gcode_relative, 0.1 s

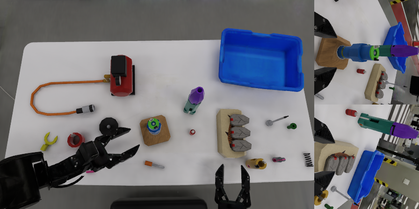R 291 -246 94, 94 -18 -27, -7 -92 38, 55. L 387 89 112, 44 -75 -50, -86 -51 0, 57. Camera 302 -1 849, 27 1 -96, 0 -100 -1

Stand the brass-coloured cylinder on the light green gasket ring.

T1 G91 G1 X1.1 Y1.1 Z1.3 A-0.2 B-0.2 C0.5 S55.5
T2 G91 G1 X0.0 Y0.0 Z0.0 A0.0 B0.0 C0.0 S58.2
